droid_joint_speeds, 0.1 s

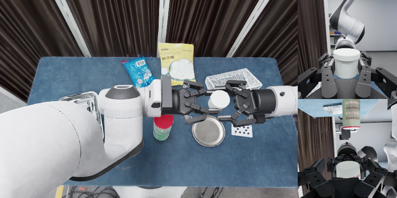R joints -26 13 1 -132 64 78 -11, 433 -190 281, -4 100 -7, -100 -4 4, 85. L joints -16 8 -8 -137 -111 106 104, 428 -174 304, 2 -100 -1, -100 -2 0, 44. Camera 200 -1 863, 39 3 -92, 3 -100 -2

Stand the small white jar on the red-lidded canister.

[-0.12, -0.07, -0.07, -0.02, -0.07, 0.07, 0.14, 0.00, 0.01, -0.01, 0.03, -0.03, 0.02, -0.03, 0.01, 0.95]
